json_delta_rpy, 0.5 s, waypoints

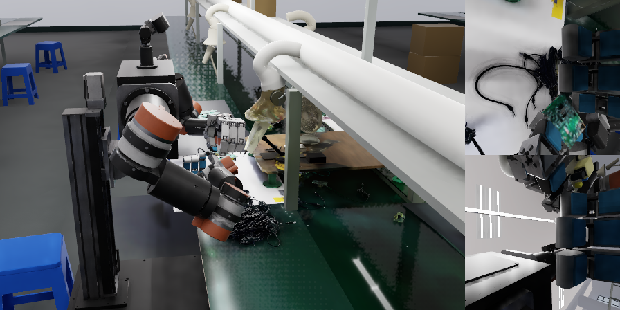R 201 83 172, 9 48 87, 57 -74 35, 0, tips -98 -74 130, -84 -87 117, -50 -87 91, -26 -102 86. L 251 112 155, -16 -25 -96, 52 -85 13, 9, tips -99 70 133, -97 111 133, -52 94 101, -26 107 91. Camera 42 -1768 838, 13 93 -34, 99 -14 0

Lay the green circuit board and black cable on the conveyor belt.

{"right": {"position": {"x": 1.3, "y": 2.3, "z": 0.0}, "rotation": {"roll": -0.1, "pitch": 0.0, "yaw": 0.0}, "index": {"index_x": -0.1, "index_y": -0.2, "index_z": 0.2}, "middle": {"middle_x": -0.1, "middle_y": -0.3, "middle_z": 0.5}, "ring": {"ring_x": 0.0, "ring_y": 0.1, "ring_z": -0.1}}, "left": {"position": {"x": -0.2, "y": 0.0, "z": 0.1}, "grip": 0.05, "thumb": {"thumb_x": 0.3, "thumb_y": -0.6, "thumb_z": 0.4}, "index": {"index_x": 0.2, "index_y": -0.3, "index_z": -0.2}, "middle": {"middle_x": 0.1, "middle_y": -0.2, "middle_z": -0.2}, "ring": {"ring_x": 0.0, "ring_y": -0.1, "ring_z": -0.2}}}
